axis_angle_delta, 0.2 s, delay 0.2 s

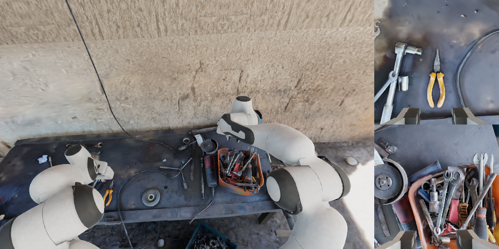R 619 -230 270, -9 4 -100, -32 -95 -1, 38. L 452 533 186, 0 0 -100, -4 -100 0, 29. Camera -45 29 1133, 68 0 -73, -4 -100 -3

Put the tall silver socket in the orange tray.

right position: -1.9 -0.3 1.5; rotation: -0.45 -0.87 -0.20 5.6; gripper: 3.8
left position: 0.0 0.0 0.0; gripper: 2.9
